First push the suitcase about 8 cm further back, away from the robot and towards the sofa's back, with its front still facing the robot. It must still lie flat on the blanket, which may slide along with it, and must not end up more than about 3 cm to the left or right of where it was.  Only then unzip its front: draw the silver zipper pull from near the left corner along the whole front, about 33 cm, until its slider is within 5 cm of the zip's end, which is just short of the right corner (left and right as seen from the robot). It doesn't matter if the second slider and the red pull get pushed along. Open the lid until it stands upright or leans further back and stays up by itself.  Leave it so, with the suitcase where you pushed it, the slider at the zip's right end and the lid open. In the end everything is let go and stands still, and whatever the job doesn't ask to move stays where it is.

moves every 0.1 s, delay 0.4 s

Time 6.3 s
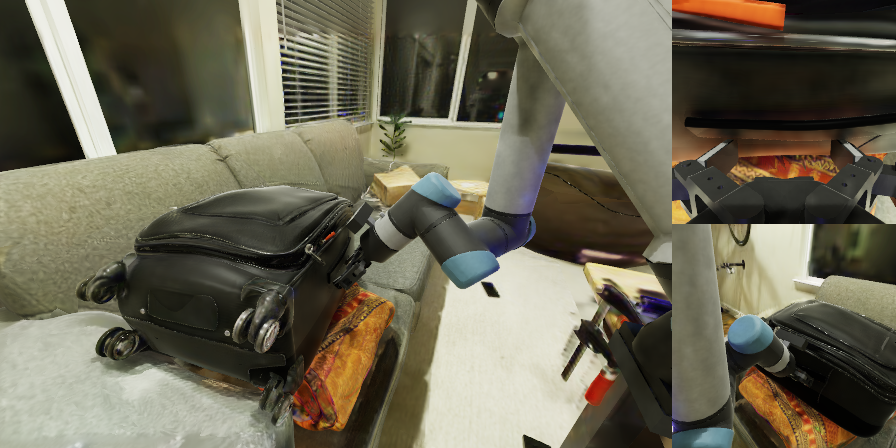C524 R503593379440577521533500594085

R499498501
R499498501
R499498502
R499498501
hold
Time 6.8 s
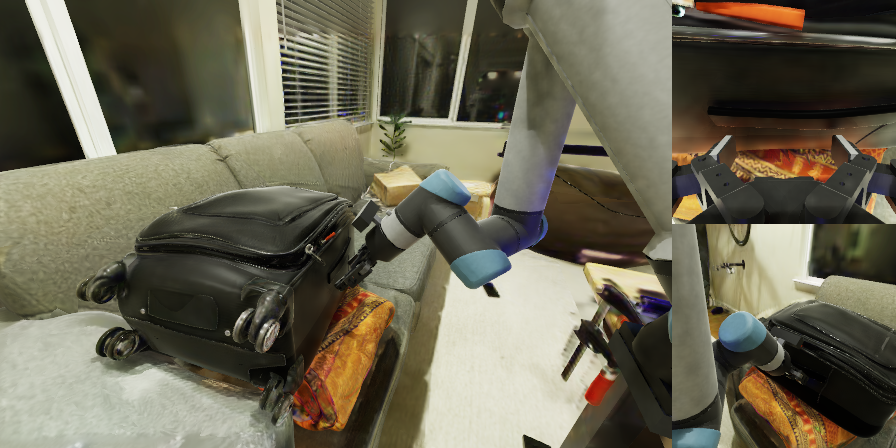C524 R505590377439577521532500595085

hold
R506494492
R512488483
R514476469504501503490
R511468462509501507490
R502462459515502512474
R495461463518502515483
R489461464520503517467
R489462465520503516482
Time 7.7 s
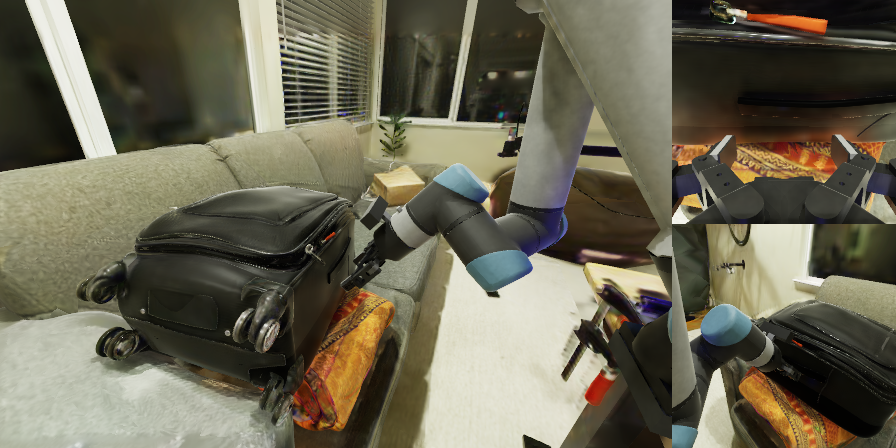C524 R509584370438575523533498594080

R491470470516502513475
R493477476512502510489
R497489487506501506491
R499496494502500502500
R500502499
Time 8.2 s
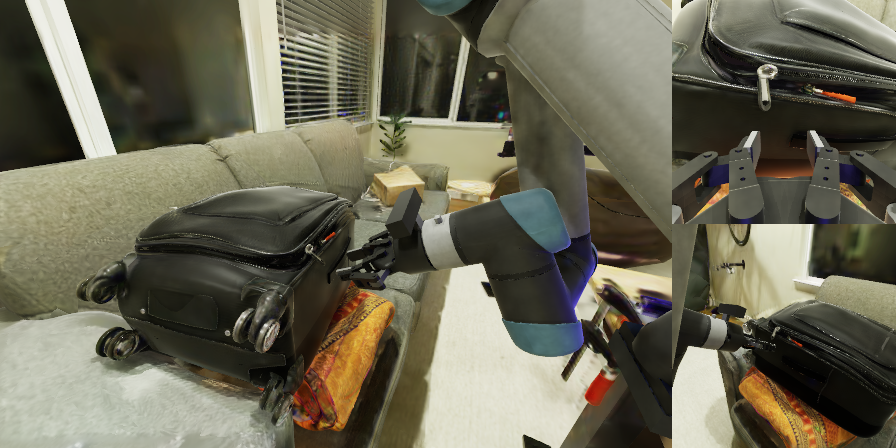C524 R506566353424547544539479590042

R500502499
hold
hold
hold
R494504503500501500500
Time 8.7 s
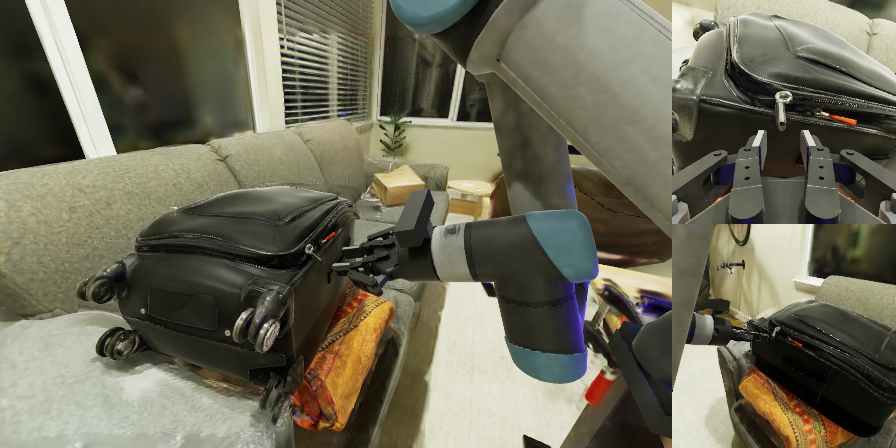C524 R505561349421538548541475588032

R488506505
R483507507500502500500
R483507507
R485505507
R488504506501501500500
R491503504501501500492
R492503504500500500492
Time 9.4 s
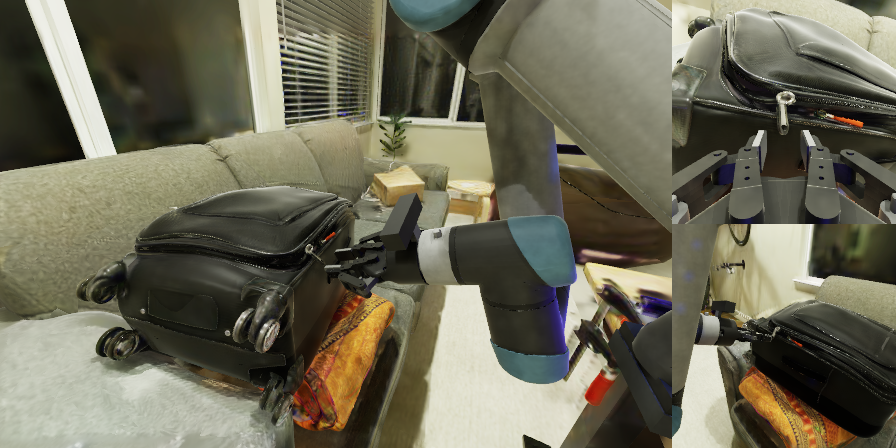C524 R501564351422538549543475587032

R495502503500500500469
R497501501500500500476
R499500500500500500478
R499500500500500500486
R499500500500500500486
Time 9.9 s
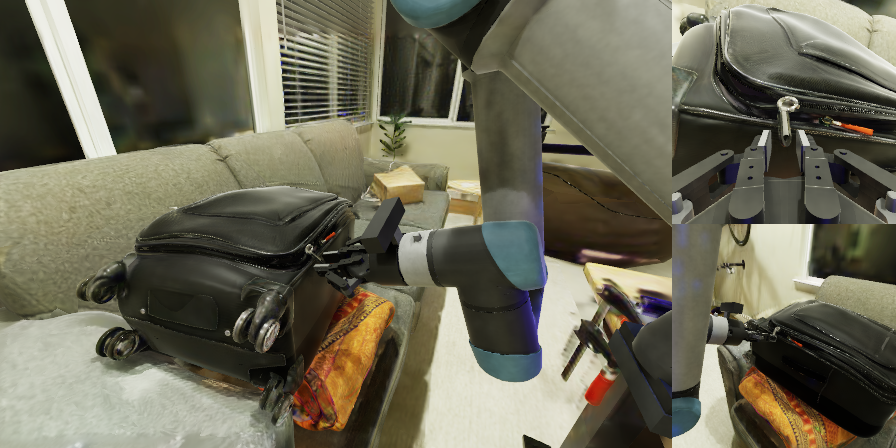C524 R496565353423538550544475586023

R499500500500500500486
hold
R500500502
R501499505499499501490
R504498512497499501490
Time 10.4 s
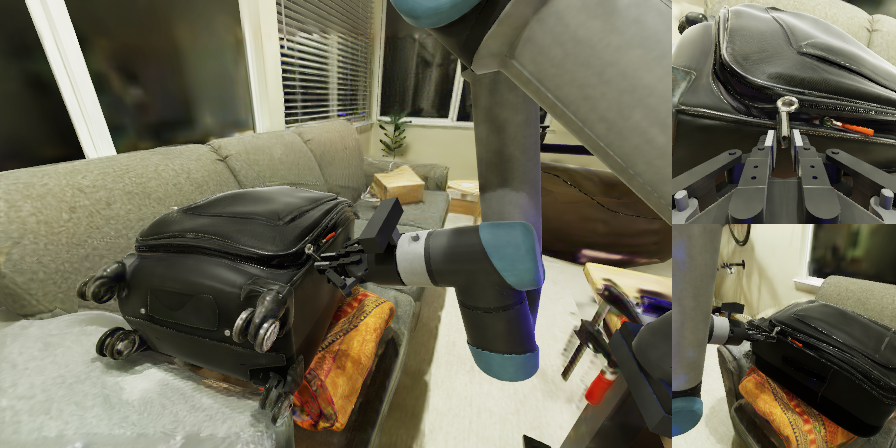C524 R496566353423538551544474586015

R507497518496499502490
R510497526495500502490
R511496531494499502490
R513497535493499502490
R513497536493499502490
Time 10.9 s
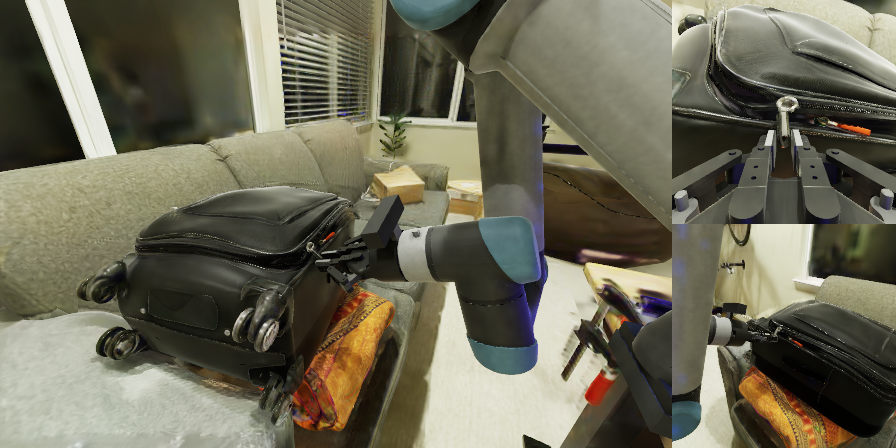C524 R497565356422538549543477587015

R513499536493499502490
R513499535493499502490
R513500536493499503490
R513501536494500503490
R513502537494500502490
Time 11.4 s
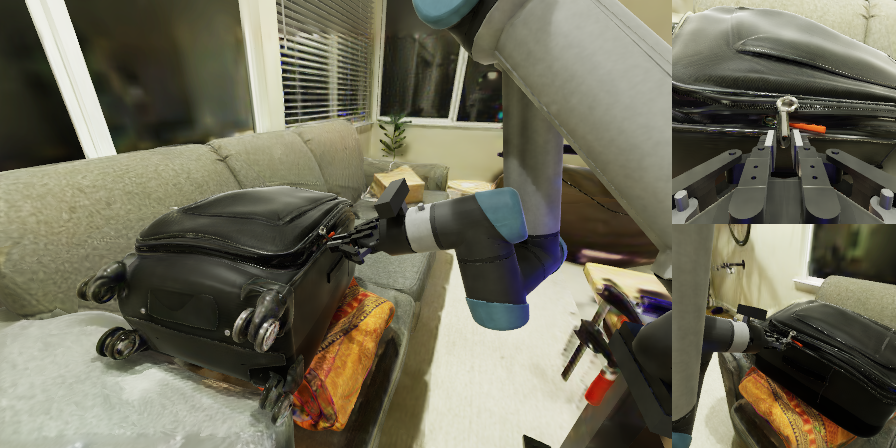C524 R502564370420540544542487590015

R513502536494499502490
R513503536493499502490
R512504536493499502490
R512505537493500502490
R512506537494499502490
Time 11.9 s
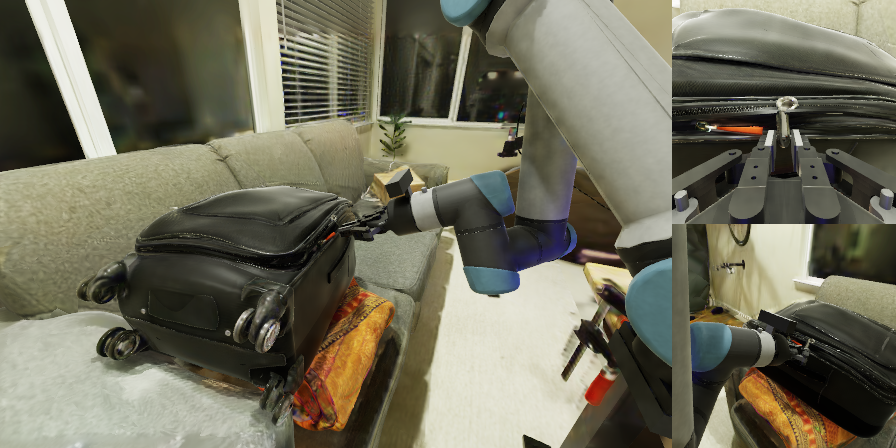C524 R507564385417542538541499591015

R512507536494499502490
R512508536494499502490
R512509536493499502490
R512509536493499503490
R511510535493499502490
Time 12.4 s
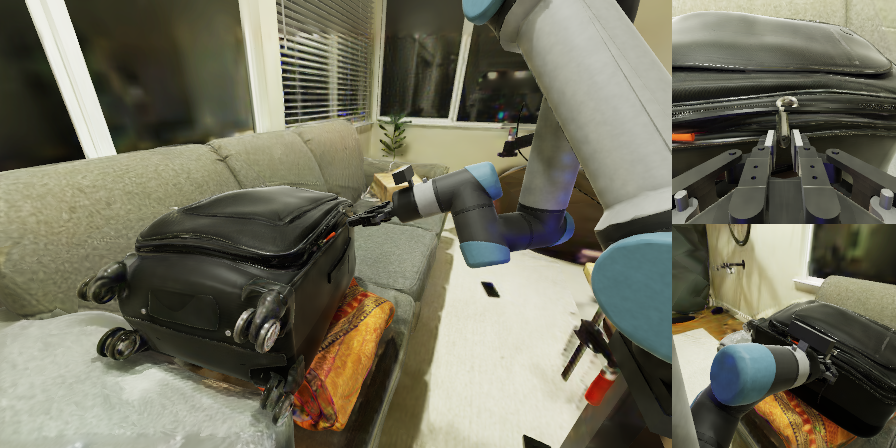C524 R511567401415543531539511592015

R511511534494500502490
R510510530495500502490
R509509526496500502490
R506506518497500501490
R504505512
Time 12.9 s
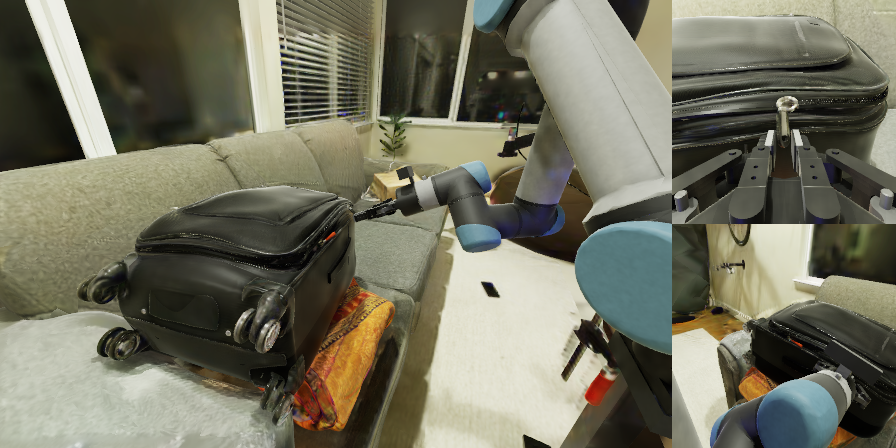C524 R516571417413543524536522590015

R503502506
R502501504
R502501502
R501500502
R501500502
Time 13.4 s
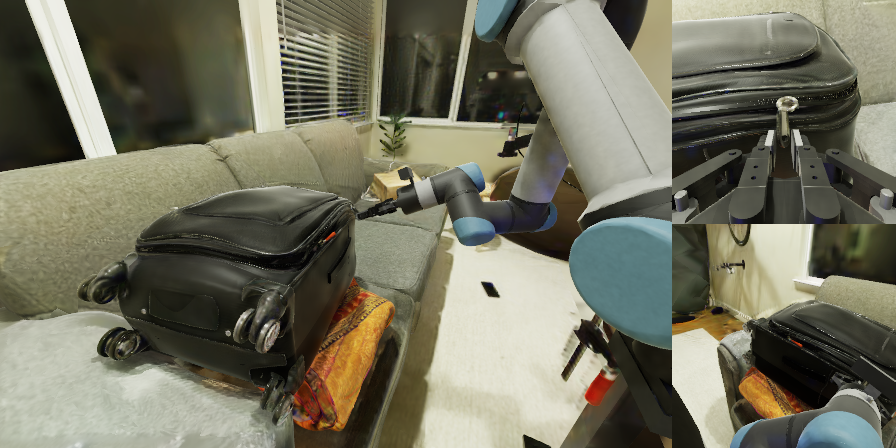C524 R518574425412542522535528589015

R501500502
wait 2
R501500501499500500526
R502500500499500500526
R509495495500500500540
R515490490500500500540
R510484476495506501540
R501480466490512501538
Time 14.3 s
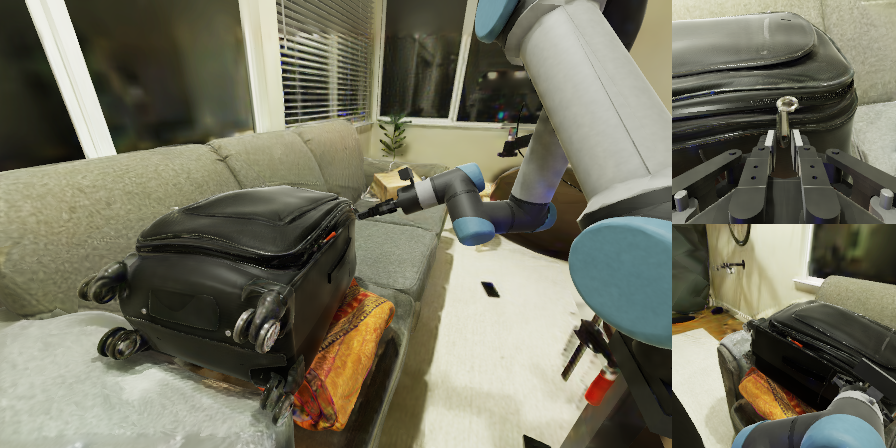C524 R518574426412543522536528589019

R489478456484518502526
R482478455482520502514
R477479452481521502500
R478478452482521502500
R478479452482521502500
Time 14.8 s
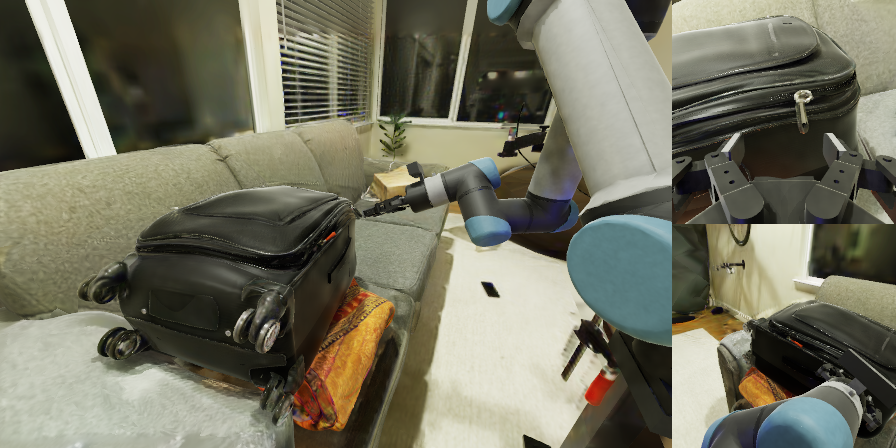C524 R522569417414544527544535582077

R477479453481521502500
R474481453481521502500
R473482453481521502500
R471486454481521502500
R469487454481521502500
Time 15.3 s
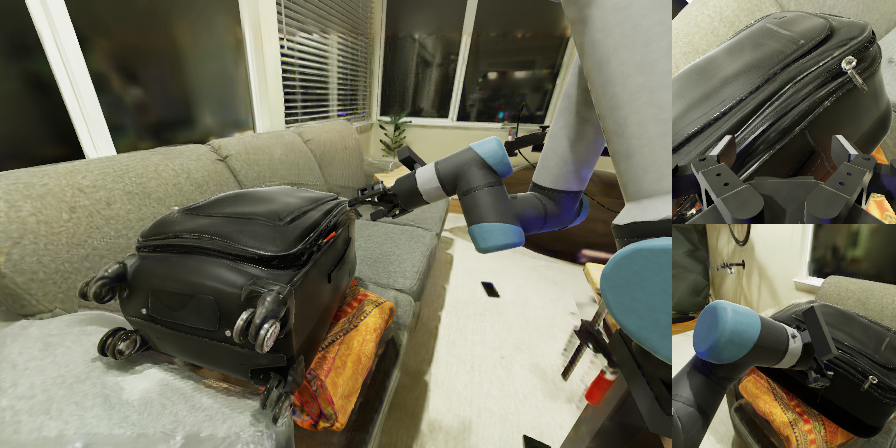C524 R514559397425552541566556549085

R466490456482521502500
R464491457482522502500
R462493459481521502500
R461493459481521502500
R460495460482521502500
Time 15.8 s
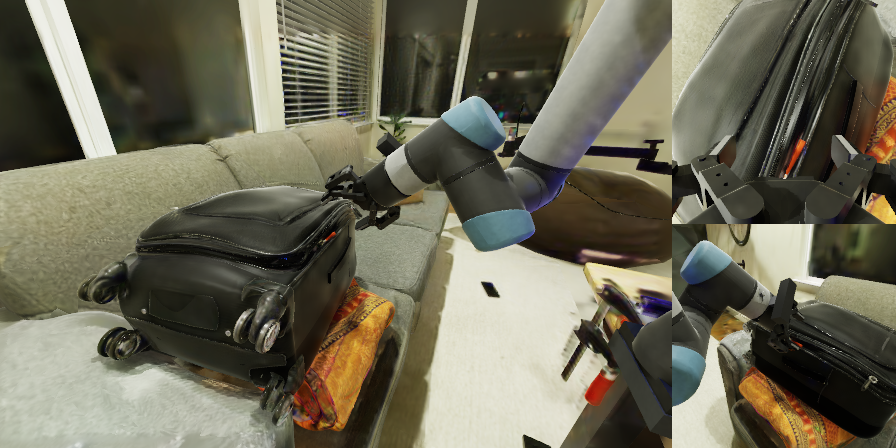C524 R503553379438563546574566510085

R461495460483521502500
R468496467486517502500
R475497474488512501500
R487499486494506501500
R494500492497502500500
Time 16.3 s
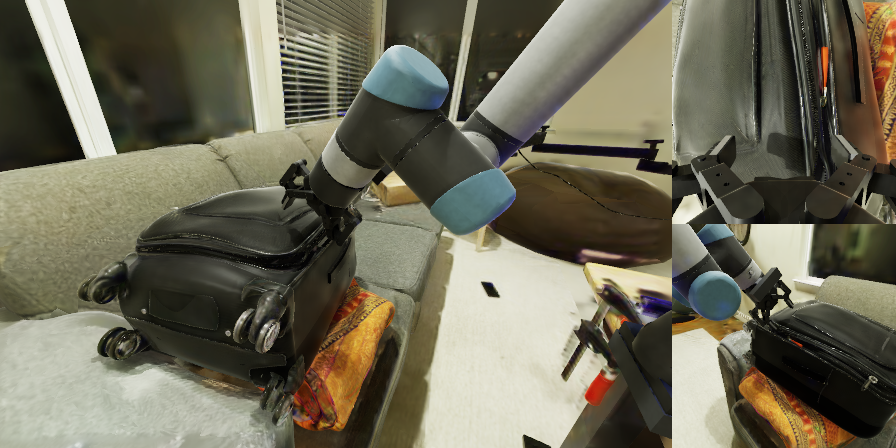C524 R485550359454577544567563461085

R500501497
R499501496
R499500497
R499500497
hold
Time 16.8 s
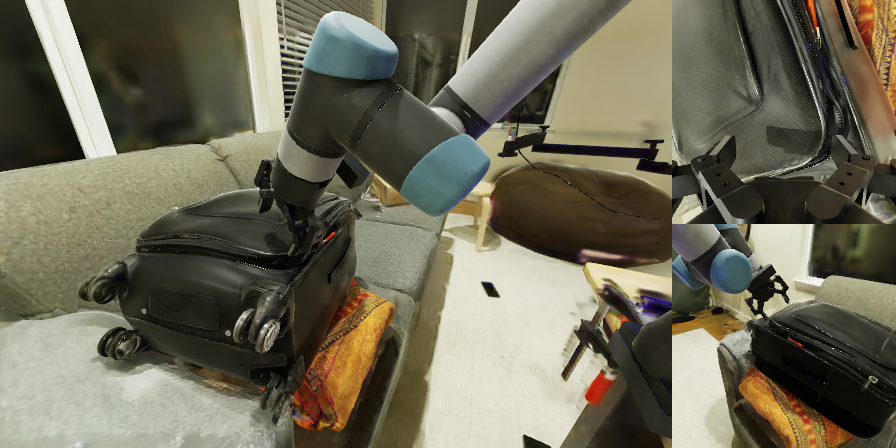C524 R477549352459582541559558444085

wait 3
R498507501
R497513504
R496517505
R496516505
R496513504
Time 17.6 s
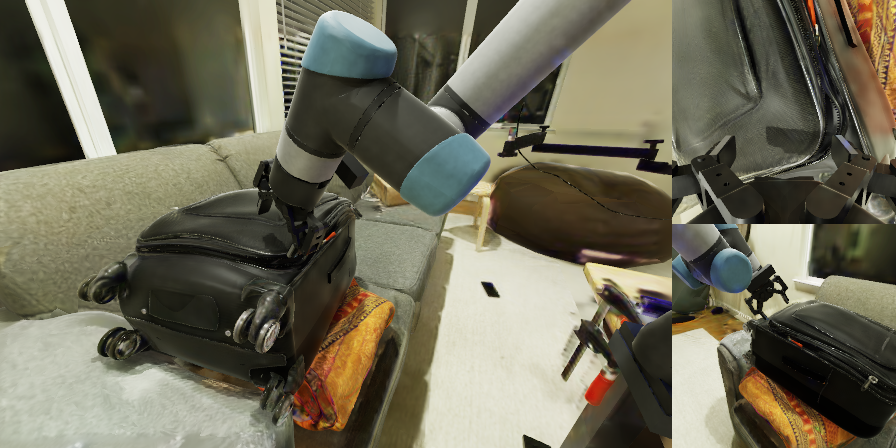C524 R477549351459582540560557444085

R497510505
R496505506
R496502507
R495500507
R496501507
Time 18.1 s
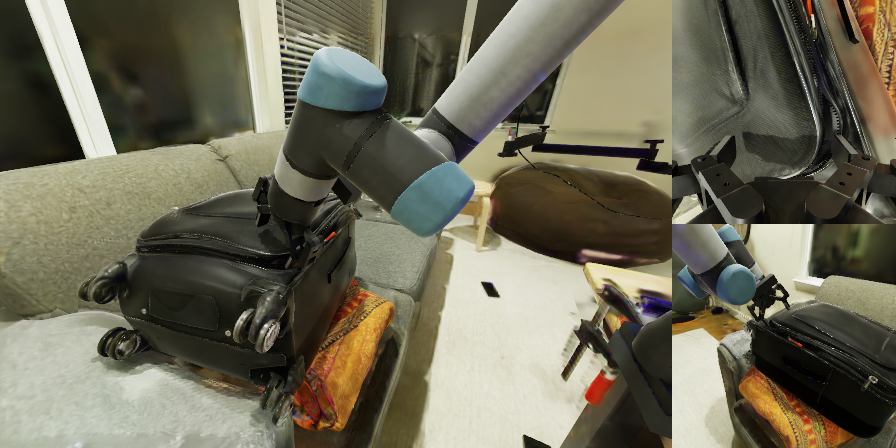C524 R475556352459582540560557444085

R497498506502500502500
R498495504505500504500
R500491502508500508500
R501490501510500510500
R502487501512500512500
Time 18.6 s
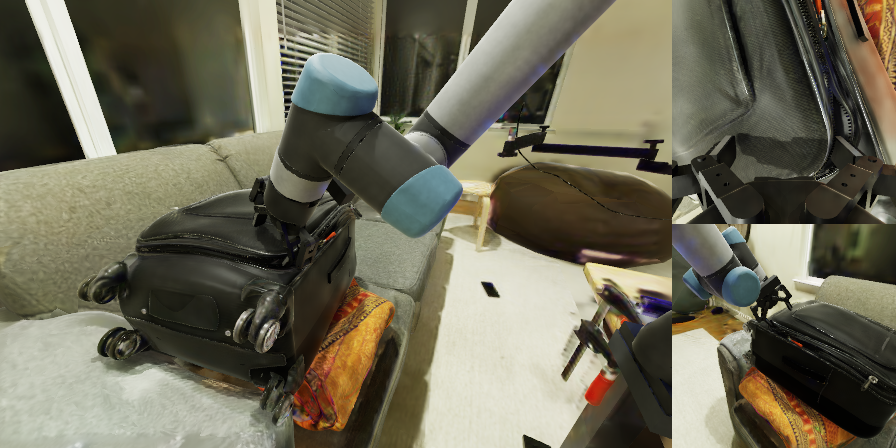C524 R473556354459582540560558444085

R502486500513500513500
R503485499515501514500
R503485499515500515500
R502484500515500514500
R502484500514500514500
